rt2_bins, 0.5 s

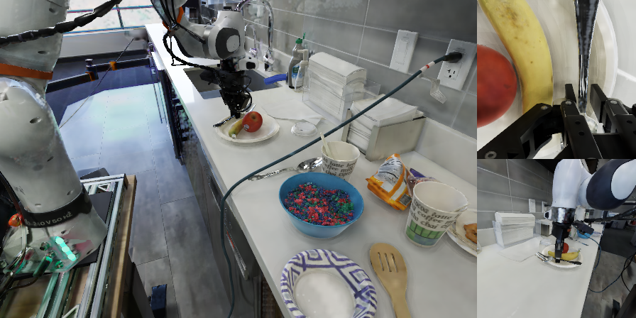R 483 408 36, 0 -1 -100, -54 84 -1, 22. Camera 296 -535 472, 16 82 -55, 97 -22 -4

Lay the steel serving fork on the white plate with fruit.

0 127 128 149 128 128 128 167
